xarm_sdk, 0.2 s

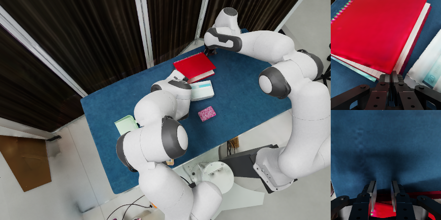R 722 -241 21, 1 16 -99, -100 5 0, 20. L 580 -9 53, 26 -59 -76, -90 -43 3, 1. Camera 169 281 1135, 27 -11 -96, -40 -92 0
right.set_servo_cartesian([721.8, -240.6, 21.3, -180.0, 9.4, -92.9])
right.set_gripper_position(199)
left.set_servo_cartesian([580.3, -9.0, 53.2, 178.0, -40.6, -63.0])
left.set_gripper_position(12)

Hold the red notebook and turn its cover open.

right.set_servo_cartesian([720.2, -246.4, 22.3, -180.2, 9.8, -93.0])
left.set_servo_cartesian([584.4, -8.0, 52.1, 179.6, -49.8, -64.1])
left.set_gripper_position(3)
